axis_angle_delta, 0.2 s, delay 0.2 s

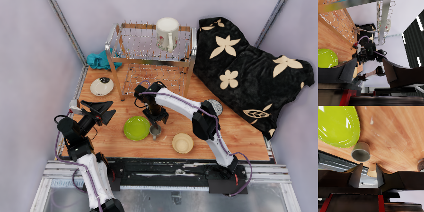R 220 24 88, -2 -2 -100, 61 -79 1, 44. L 212 237 272, 87 -49 0, -7 -12 99, 88. Camera -178 7 942, 51 2 -86, 2 -100 -2

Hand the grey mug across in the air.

right position: 0.1 0.0 -3.6; rotation: 0.74 -0.68 0.00 1.5; gripper: 4.4
left position: 0.0 0.0 0.0; rotation: 0.94 -0.34 -0.05 0.1; gripper: 8.8
